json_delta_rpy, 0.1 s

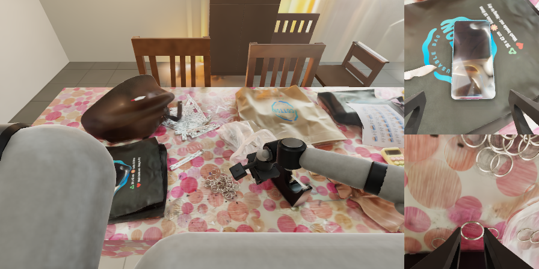R 443 -131 47, 0 0 -100, 94 33 0, 23. L 355 426 112, 68 -22 -69, -30 -95 1, 88. Base. Camera 64 61 658, 70 0 -71, 1 -100 0

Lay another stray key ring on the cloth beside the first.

{"right": {"position": {"x": -7.7, "y": 7.2, "z": 1.4}, "rotation": {"roll": -0.2, "pitch": -0.1, "yaw": -0.1}, "grip": 0.20}, "left": {"grip": 1.00}}
